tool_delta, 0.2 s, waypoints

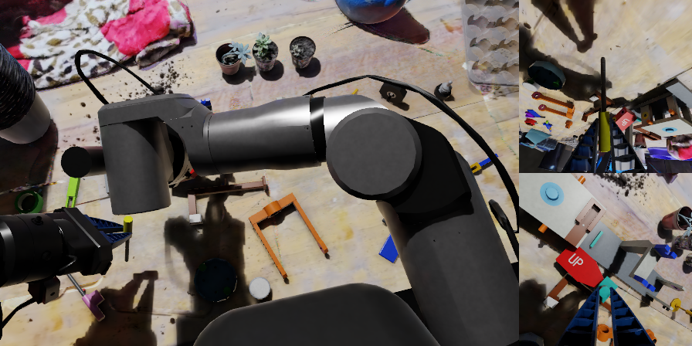R -116 713 267, 6 93 36, 58 -33 75, 13. L -229 717 130, 42 88 24, -73 18 66, 13. Camera 841, 0 95 31, 100 0 0

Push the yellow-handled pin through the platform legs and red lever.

R516512510502501499487 L490498506495498528487
